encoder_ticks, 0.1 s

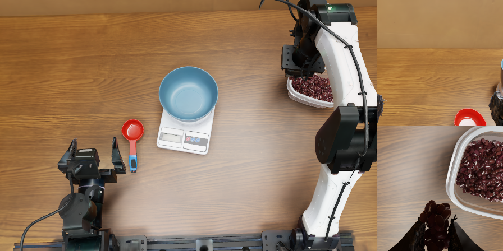R joints 0 125 118 -82 0 8, 436 -254 149, 6 -1 -100, -13 -99 0, 16. L joints 3 2 1 -5 2 1, 245 256 186, 99 2 -11, 2 -100 -1, 94. Camera 26 31 913, 33 0 -94, -3 -100 -1
2048,3471,3387,1117,2047,2143,16,2085,2067,2061,1986,2065,2060,94

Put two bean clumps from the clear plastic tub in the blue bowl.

2108,3437,3364,1137,2043,2139,2,2085,2067,2061,1986,2065,2060,94
